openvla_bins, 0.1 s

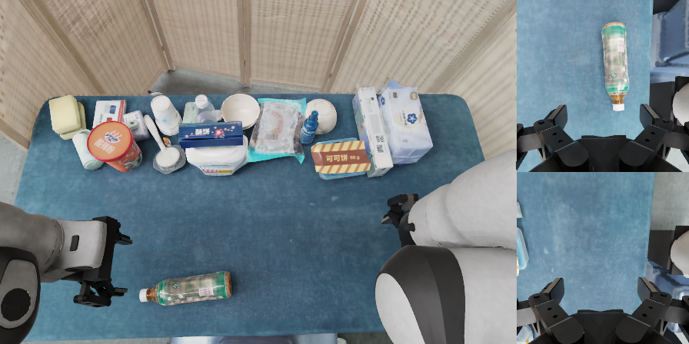R 238 133 536, 0 39 92, 3 92 -39, 85. L -262 183 592, 25 40 88, 8 90 -43, 85. Camera 841, 2 -35 -94

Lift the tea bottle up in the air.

128 128 128 128 128 128 255 129 135 137 126 135 123 255
